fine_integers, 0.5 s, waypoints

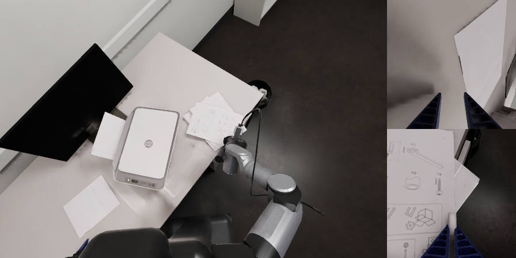R 462 -341 9, 56 -26 -78, -42 -91 0, 9. L 0 524 27, 74 21 -64, 62 17 77, 31. Camera 204 -193 1062, 32 9 -95, -10 -99 -12
46157,-34079,869,27774,-6055,9656,853,46,52389,2743,14860,19645,9205,3109

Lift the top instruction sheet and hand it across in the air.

46039,-34063,766,27787,-6076,9617,0,25,52375,2742,14853,19646,9210,3194
